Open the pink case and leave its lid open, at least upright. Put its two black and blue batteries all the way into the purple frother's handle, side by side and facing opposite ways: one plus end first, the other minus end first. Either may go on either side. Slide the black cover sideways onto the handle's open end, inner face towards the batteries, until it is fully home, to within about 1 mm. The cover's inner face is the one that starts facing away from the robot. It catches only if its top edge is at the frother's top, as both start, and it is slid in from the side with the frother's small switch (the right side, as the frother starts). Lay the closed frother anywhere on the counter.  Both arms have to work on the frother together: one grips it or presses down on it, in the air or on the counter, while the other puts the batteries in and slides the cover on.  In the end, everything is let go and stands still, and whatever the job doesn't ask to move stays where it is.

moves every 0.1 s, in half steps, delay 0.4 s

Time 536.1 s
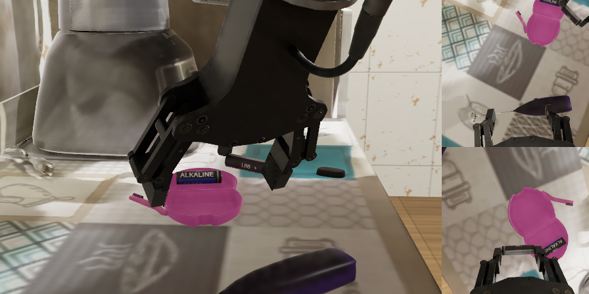C516 R508546389477595477413491549047e559471475 L499536340482587545595503532072e575478264

R579520517484556502490e569558514 L520514509482566499500e449458526
R546530499490526499490 L517514504484568502500
R508530501492518503490 L515514504488570504500
R506532499494514501490 L517512508492572503500
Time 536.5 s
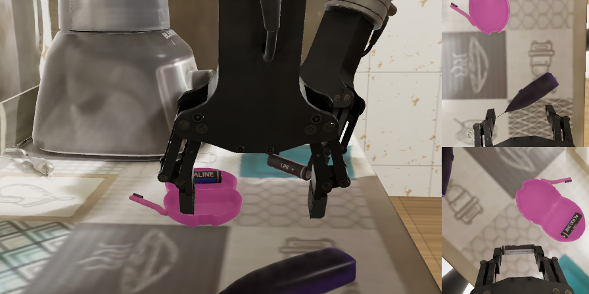C516 R520546389455587477446494584047e571483480 L505540343503596529599502484072e562471269

R502520500496508501514 L512510502494566503500
R500506500498502500512 L512510502494560503500
R498500500500500500508 L508508501496542503500
L504504501498528502500
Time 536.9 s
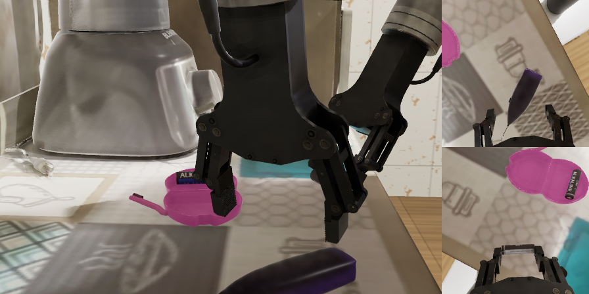C516 R525552389451585479459499591047e579490481 L509543344513598517577501436072e554465273

L502502498498514500500e491478505
L500500500e491478505
L496498499
hold
